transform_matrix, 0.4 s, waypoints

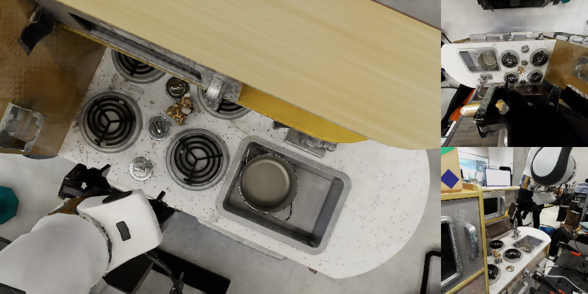R 550 18 283, 30 1 -95, 1 100 1, 88. Camera 637 -85 942, 3 2 -100, 44 -90 0
matrix: -0.954 0.005 0.301 0.550 0.009 1.000 0.010 0.018 -0.301 0.012 -0.954 0.283; gripper: 0.088

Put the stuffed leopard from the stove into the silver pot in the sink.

matrix: -0.899 -0.181 0.398 0.649 -0.168 0.983 0.066 0.038 -0.404 -0.007 -0.915 0.109
